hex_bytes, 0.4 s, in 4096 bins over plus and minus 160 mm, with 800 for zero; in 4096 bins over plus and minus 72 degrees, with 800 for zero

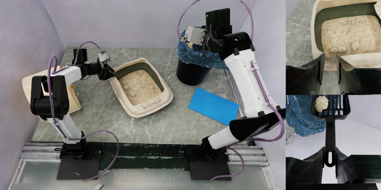R 329 458 566, 28 54 79, 12 -84 53, 22. L -153 714 601, 85 35 39, 39 6 -92, 26. Camera 848, 1 84 54, 100 -2 0

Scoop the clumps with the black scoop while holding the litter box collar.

7FC8167FF7DC7F750EFFF800800800800800800B18
